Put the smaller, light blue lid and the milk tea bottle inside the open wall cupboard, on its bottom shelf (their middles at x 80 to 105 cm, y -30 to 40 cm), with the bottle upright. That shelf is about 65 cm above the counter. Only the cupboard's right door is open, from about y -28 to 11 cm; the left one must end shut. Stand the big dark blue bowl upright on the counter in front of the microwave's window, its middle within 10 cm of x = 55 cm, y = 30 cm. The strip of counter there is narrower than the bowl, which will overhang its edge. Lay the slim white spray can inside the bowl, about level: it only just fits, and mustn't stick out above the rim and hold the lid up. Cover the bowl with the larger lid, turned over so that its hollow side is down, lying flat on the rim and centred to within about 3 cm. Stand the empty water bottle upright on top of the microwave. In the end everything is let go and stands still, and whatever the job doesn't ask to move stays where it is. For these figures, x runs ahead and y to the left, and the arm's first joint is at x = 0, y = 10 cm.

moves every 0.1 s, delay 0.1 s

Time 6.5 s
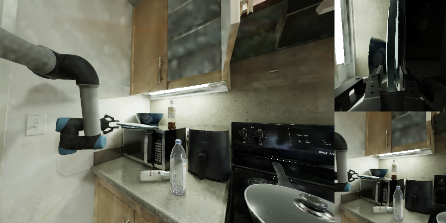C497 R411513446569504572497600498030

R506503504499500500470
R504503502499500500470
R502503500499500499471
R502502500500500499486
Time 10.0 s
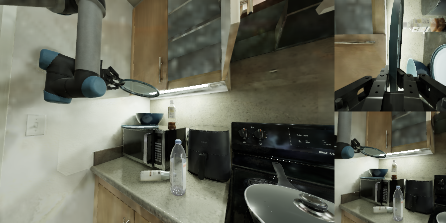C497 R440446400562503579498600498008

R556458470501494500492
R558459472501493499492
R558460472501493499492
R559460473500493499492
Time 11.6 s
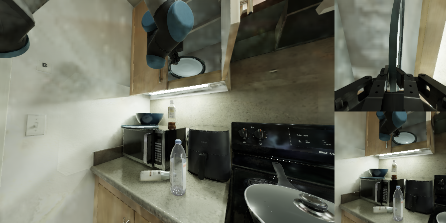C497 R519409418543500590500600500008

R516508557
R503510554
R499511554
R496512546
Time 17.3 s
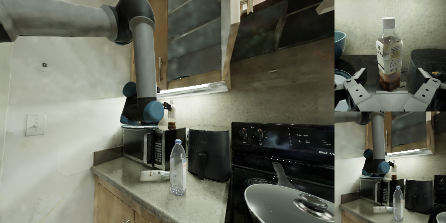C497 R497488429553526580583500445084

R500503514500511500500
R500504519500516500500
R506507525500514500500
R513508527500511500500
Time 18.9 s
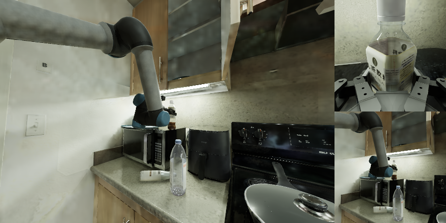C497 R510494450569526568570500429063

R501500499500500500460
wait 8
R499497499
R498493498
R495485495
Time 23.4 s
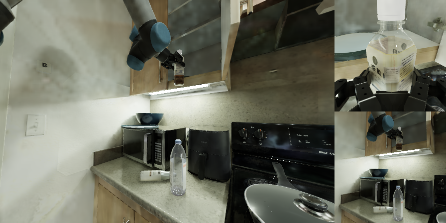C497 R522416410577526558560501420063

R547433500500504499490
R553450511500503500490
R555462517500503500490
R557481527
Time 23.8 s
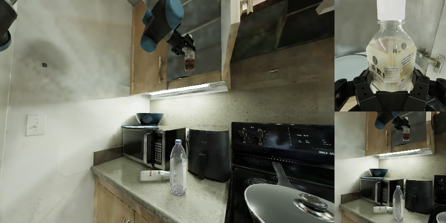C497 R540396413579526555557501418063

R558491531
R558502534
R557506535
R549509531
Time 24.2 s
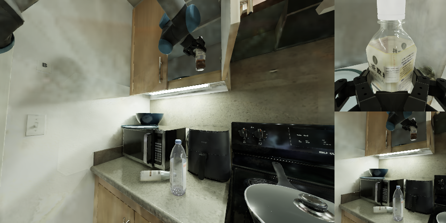C497 R560394425580525555557500418063

R542510526
R529513517
R521515512
R512517506
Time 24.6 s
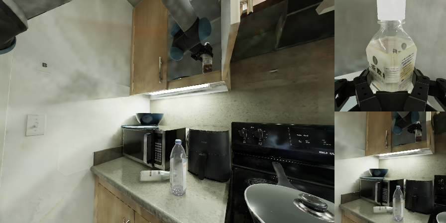C497 R571397433580525555557500418063

R510515504
R506511502499500500522
R504506501499500500522
R502503500500500500522
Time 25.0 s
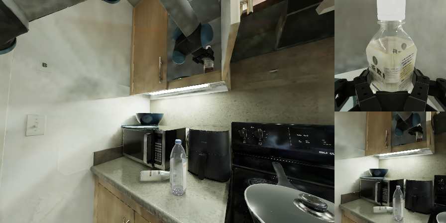C497 R573400434580526555557500418069

R502503499500500500516
R502503500
R502504499
R502503500
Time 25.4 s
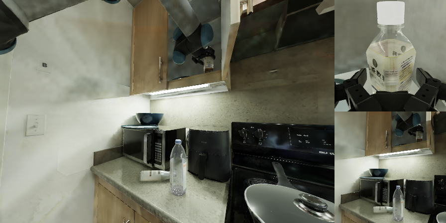C497 R573400434580525555557500418085

R501502499
hold
hold
hold
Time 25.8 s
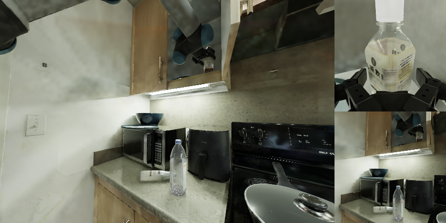C497 R574401434580526555557500418085

hold
R495500497
R491499494
R478496486
R469493480
R457492471
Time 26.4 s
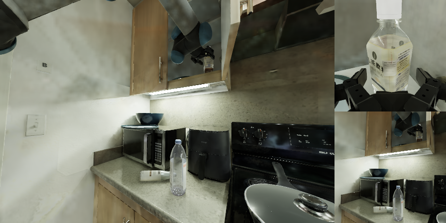C497 R568400429580526555557500417085

R452492468
R442498463
R437503461
R436516459500500501500
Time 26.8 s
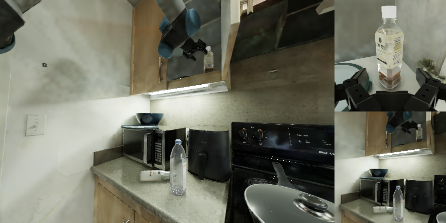C497 R549401416580526554556500417085

R440526459499499502500
R448545463498498503500
R454556467498497503500
R467570474497496504495
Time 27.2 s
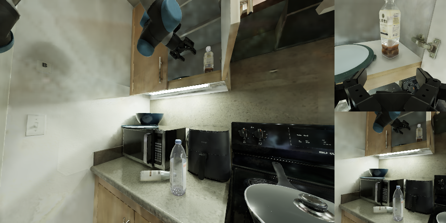C497 R530415403578530555558500419085

R475576479497496504495
R482581482496496504492
R483582483496496504500
R484582483496496505495
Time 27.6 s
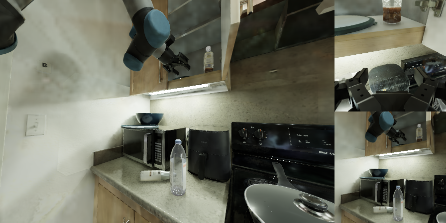C497 R522443395573536558562499422077

R484583483496496505500
R483583482496496505494
R483583482496496505500
R483582483496496505494
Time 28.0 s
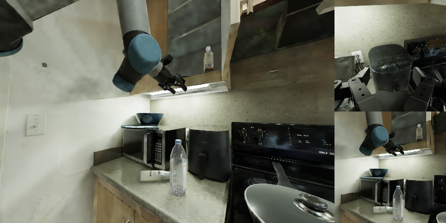C497 R516472389568543560566499425071

R483583483496496505500
R484579483496496505495
R484577483496496505500
R488562487497497504500
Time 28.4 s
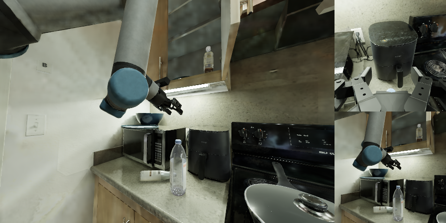C497 R510501383562550561570500428066

R490552490497497503500
R494533494
R496523495
R499509498
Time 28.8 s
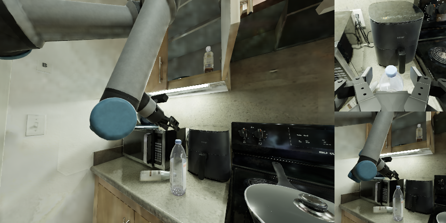C497 R507516380559553561572500430066

R500504499
hold
hold
R503503503
R505507505
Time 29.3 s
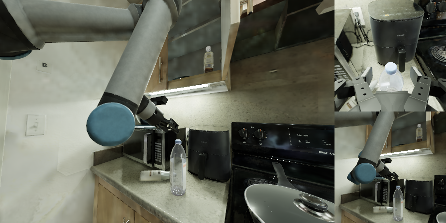C497 R507517380559553561572500430066

R510516511500499500493
R513523516500499500493
R515526518500499500490
R513525517
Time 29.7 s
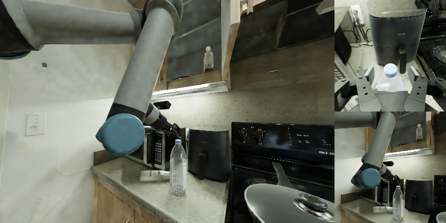C497 R512523384559553561572500431059

R512523514500500501493
R511522514
R509518511500500500494
R506514509
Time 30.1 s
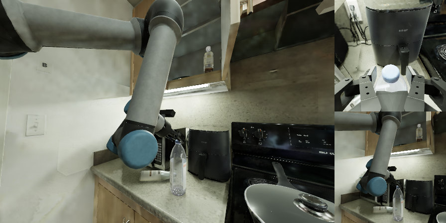C497 R516531389559553561572500431052

R502507505500500500460
R500503502500500501460
R499501501500500501460
R499500501500500500467
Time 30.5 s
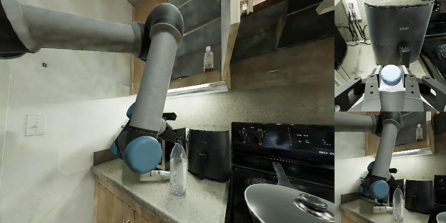C497 R517533390558553561572500431030

R500500501500500500470
R499500501500500500470
R499496501500500500470
R500491500
R500481500
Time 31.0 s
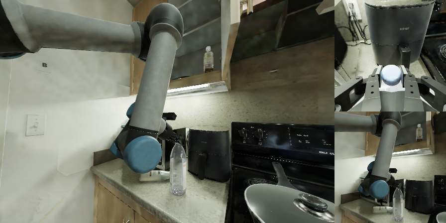C497 R517532390559553561572500431030

R500474500
R500475500
R500481500
R500490500
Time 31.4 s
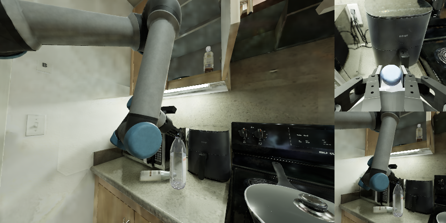C497 R517524390559553561572500431030

R500494500
R500498501
R500498501
R501498500
R501499500
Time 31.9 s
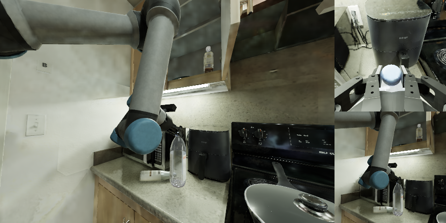C497 R517523390559553561572500431030

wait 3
R499495500
R497490501
R493477501
R490468502
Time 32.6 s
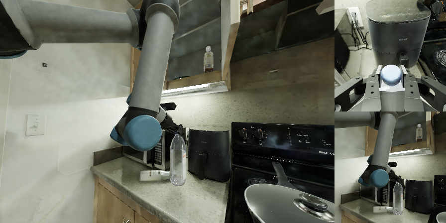C497 R516520390559553561572500431030

R486452502
R483443503
R479430504
R477425505
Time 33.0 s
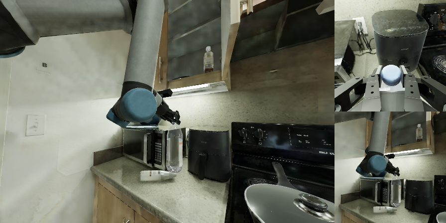C497 R510500391559553561572500431030

R473423512500496500490
R470427519500493500490
R466433533500486500490
R464438541500483500490
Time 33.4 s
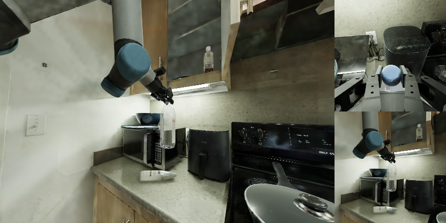C497 R500474397554553565577500436030

R465449552500478500490
R468456558500478500490
R482472562500482500490
R494481561500487500490
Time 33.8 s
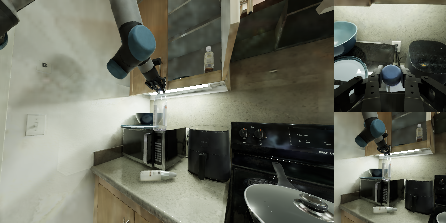C497 R489457417535553577591500459030

R509494559500494500490
R516499558500497500490
R520505555
R520505552
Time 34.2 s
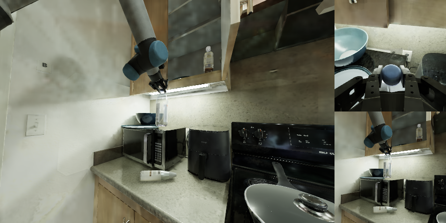C497 R494456438531553579593500463030

R515508541
R512509532
R507512520
R505513515
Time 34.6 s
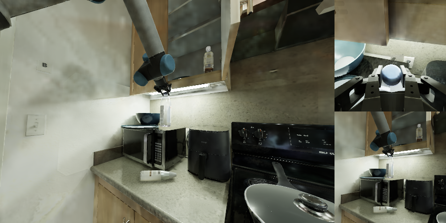C497 R498458450531553579593500464030

R503514509
R502513508
R501508504500500500530
R500504503500500500530
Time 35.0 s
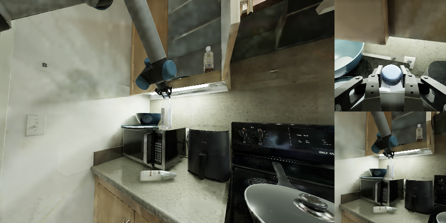C497 R499462453531553579593500464030

R500501501500500500530
R500502501500500500523
R500502501500500500510
hold
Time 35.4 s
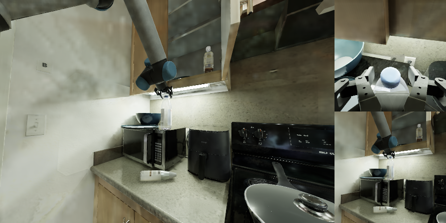C497 R499462453531553579593500464060

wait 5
R498500495
R496499490
R491498475
R487496464
R476498455501503503500
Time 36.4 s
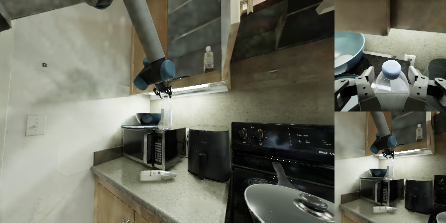C497 R496463446531554579593500464060

R467499455501507507500
R455507480503516517500
R448512507504523524500
R442518532505529530500
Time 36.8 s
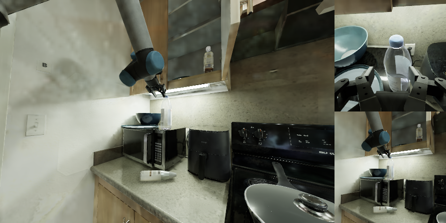C497 R482465438534557575584517449060

R442520536504530531500
R442521539505531532500
R442522539505531532500
R443521541505531532500
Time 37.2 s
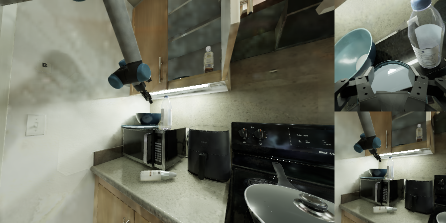C497 R461472451536567565546548425060

R444521543504530531500
R453519545504528528500
R460518547503526525500
R470516549502524521500
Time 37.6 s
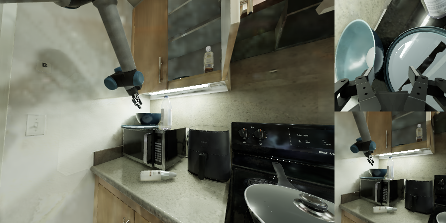C497 R443479467532577556498560420060

R474514550501522519500
R481512547500519515505
R485510544500517513505
R490508532500512509506
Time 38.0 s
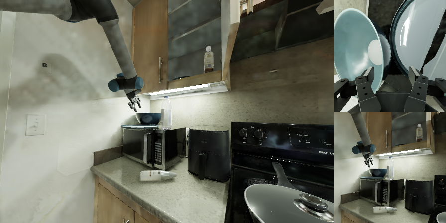C497 R435484485529582549465556425064

R493506521500508506500
R497503508500503502500
R499501504
hold
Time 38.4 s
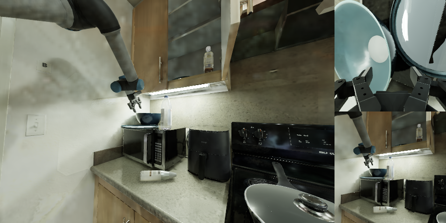C497 R433485490528584547458555428066

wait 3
R501506502
R503511504
R506519509499500501500
R509523513
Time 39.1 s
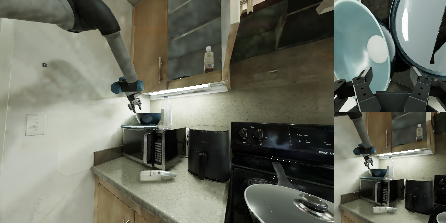C497 R434488491528584547457554428066

R510525515
R510524513
R508518510
R508514509
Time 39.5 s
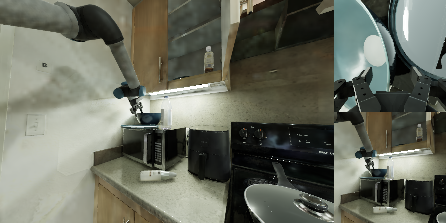C497 R437497496527584546457554427066

R505507505500501500460
R504503503500501500460
R502500500500500500460
R502499500501500500460
